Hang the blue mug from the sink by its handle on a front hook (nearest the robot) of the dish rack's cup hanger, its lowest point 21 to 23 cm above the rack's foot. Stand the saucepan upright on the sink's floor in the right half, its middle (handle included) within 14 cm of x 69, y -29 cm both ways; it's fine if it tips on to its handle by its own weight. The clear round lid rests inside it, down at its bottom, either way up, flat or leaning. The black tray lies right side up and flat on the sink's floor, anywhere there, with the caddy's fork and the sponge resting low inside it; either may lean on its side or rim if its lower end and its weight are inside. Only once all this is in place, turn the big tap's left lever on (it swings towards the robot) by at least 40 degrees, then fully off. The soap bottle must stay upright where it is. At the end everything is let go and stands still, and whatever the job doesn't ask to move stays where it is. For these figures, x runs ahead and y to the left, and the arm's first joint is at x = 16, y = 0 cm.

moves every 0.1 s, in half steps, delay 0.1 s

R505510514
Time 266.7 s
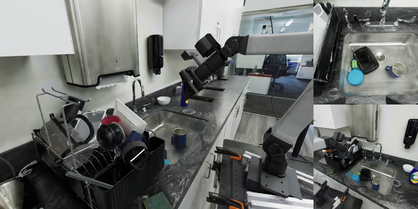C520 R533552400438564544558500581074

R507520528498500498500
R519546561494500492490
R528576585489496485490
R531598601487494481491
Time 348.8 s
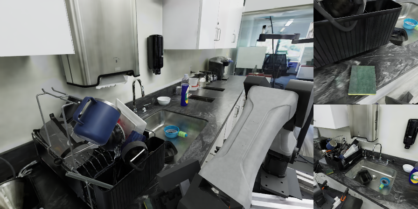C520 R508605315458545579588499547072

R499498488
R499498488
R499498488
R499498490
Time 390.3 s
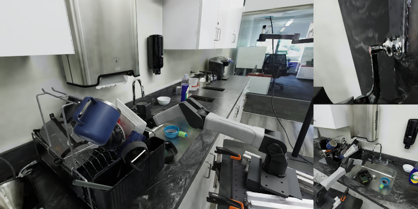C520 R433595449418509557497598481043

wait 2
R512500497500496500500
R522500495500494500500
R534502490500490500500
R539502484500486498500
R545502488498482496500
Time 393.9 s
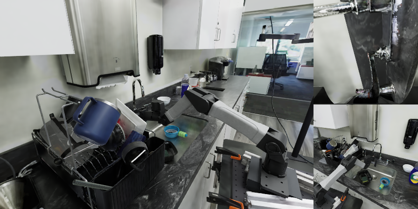C520 R452595449410509542501598481043

R435498487500518502500
R429498492498520502500
R432498500496522506500
R438498505496524508500
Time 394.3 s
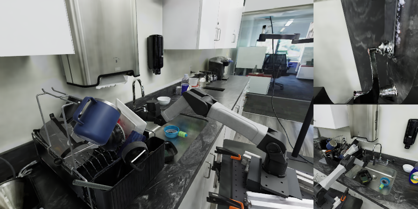C520 R444595447412511546503598482043

R445500513498524508500
R451500517498522508500
R459500518498520508500
R465500518496520508500
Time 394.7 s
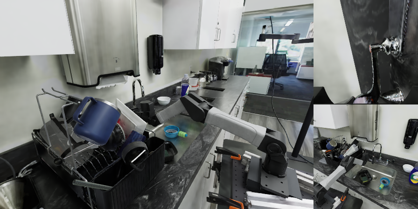C520 R437595447414511550502598482043

R477500515498518508500
R485500513498518508500
R491502511498516508500
R491500511498514508500
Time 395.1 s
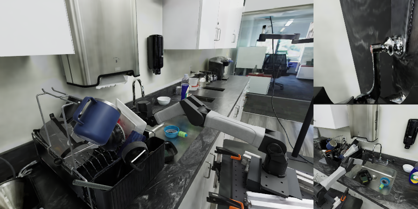C520 R434595447415511552502598482043

R491502511496514508500
R491502511498514508500
R495502510496512506500
R498502508496508504500
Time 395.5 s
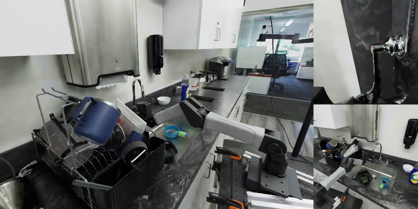C520 R433595448417509554500599483043

R500502508496506504500
R500502508496506504500
R500502508496506502500
R500502508496506502500
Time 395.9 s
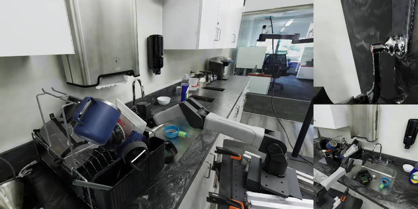C520 R433595448417508555499599483043

R500502508496506502500
R500502508496506502500
R500502508496506502500
R500502508496506502500
R500502508496506502500
R500502508496506500531
R500502508496506500531
R502506506494504500520
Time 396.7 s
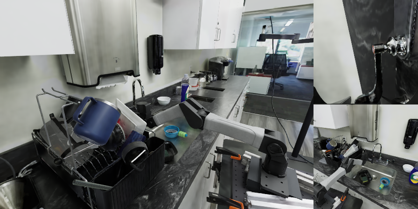C520 R432593448417506556497599484064

R504524502492502496500
R506528502492500496500
R506528502494500496500
R513530509496500494500
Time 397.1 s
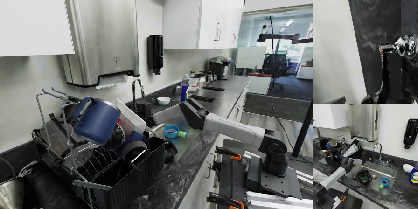C520 R432591449418505557495599484075

R519532521496500494500
R526536531496500494500
R532538536496498494500
R546534532498498494500
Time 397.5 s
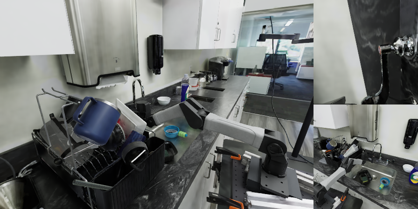C520 R433592450418506557495598483075

R557528519
R564518495498498492500
R559472479502496496500
R568418464516492497500
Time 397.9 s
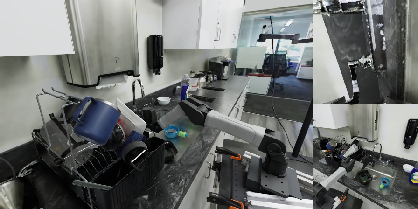C520 R443605451420514558501598478074

R582400458524490491500
R604410451533490478500
R617424444540490470500
R617434440546484462500
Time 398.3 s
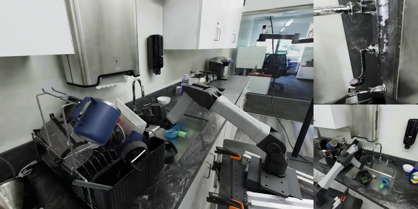C520 R457597442419516557508598484074

R611438438550480455500
R603436441553474449500
R601432441557470445500
R595430445561466441500
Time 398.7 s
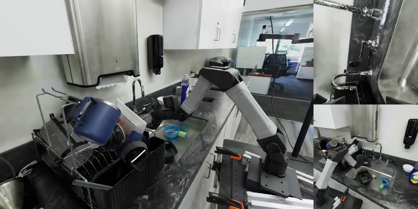C520 R475593431420528553535594502074

R591430447565462439500
R589434449567460436500
R589438449567460434500
R584446456563462439500
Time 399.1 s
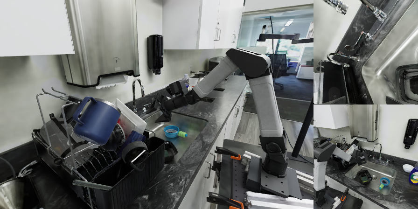C520 R491585421424545547562573529074

R572454460557464445500
R553466473546472460500
R537472486536478470500
R524476497527486483500
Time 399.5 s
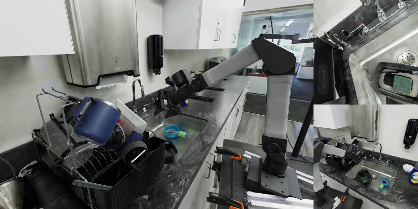C520 R503581415431556546572546552074

R512476499520490493500
R506474502514492499500
R504474498510494501500
R502474498510494501500
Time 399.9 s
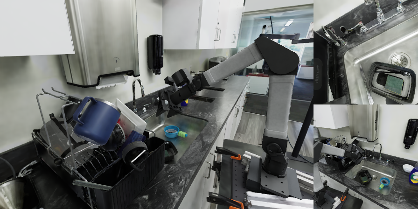C520 R505581415433557548573538557074

R502474498508494502500
R502478496506496502500
R502490496
R502498496
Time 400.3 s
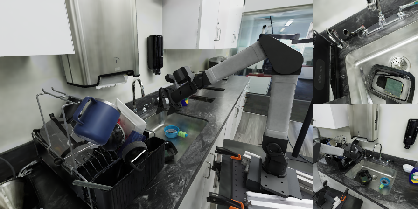C520 R505578415432554549572537560074

R502504496
R502506496
R502504498
R502504498
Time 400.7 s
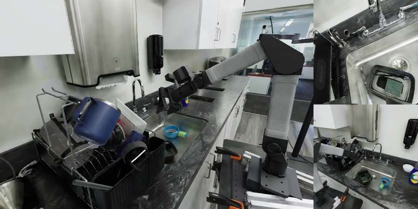C520 R505577415431554549571536560074

R502504498
hold
hold
hold
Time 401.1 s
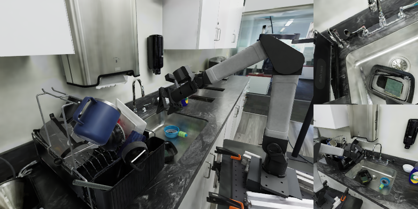C520 R505577415432554549571536560074

hold
hold
hold
hold
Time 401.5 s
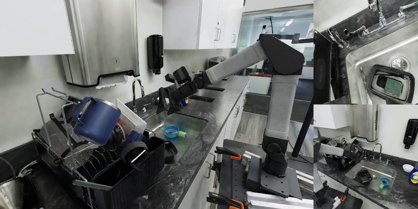C520 R505578415432555548571536560074

hold
hold
hold
hold
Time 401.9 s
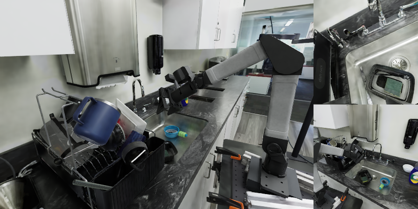C520 R505578415432555548571536560074

done
